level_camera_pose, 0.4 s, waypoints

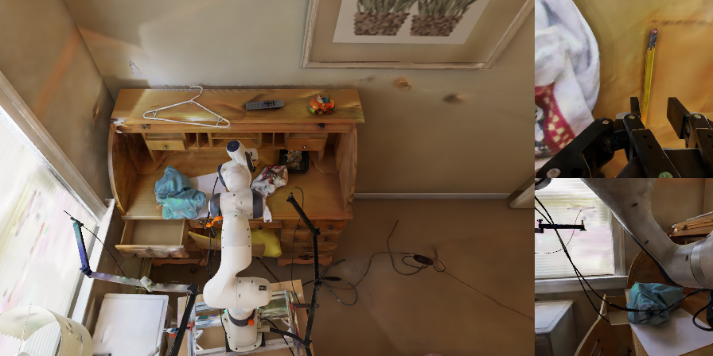R -93 1608 1154, 20 94 27, -81 1 59, 28. Camera 1838, 0 83 56, 100 -1 0
R477902539520594527419501559028

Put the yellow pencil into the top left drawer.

R480914542520594527418501558028
